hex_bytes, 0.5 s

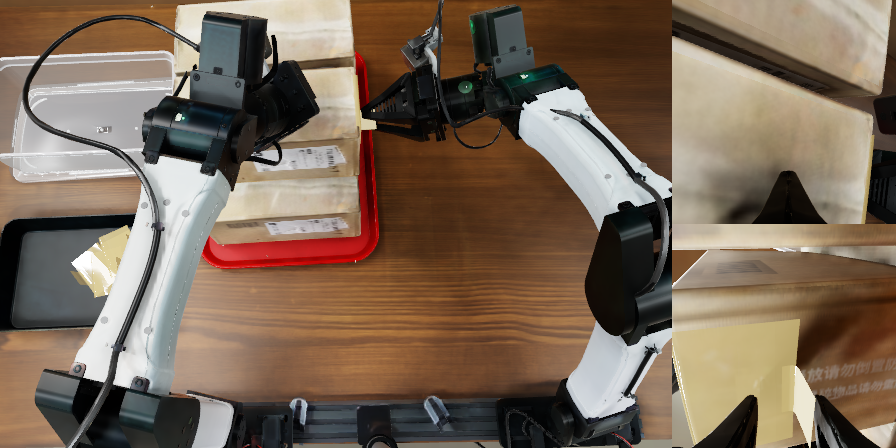R 36 685 369, -96 27 -7, 26 96 3, 29. L -58 630 363, 35 75 56, 80 -55 24, 0. Camera 920, -2 95 30, 100 2 0

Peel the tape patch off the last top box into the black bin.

8057FF80A7FE801817FFF7FD8098008037FA80CFFF
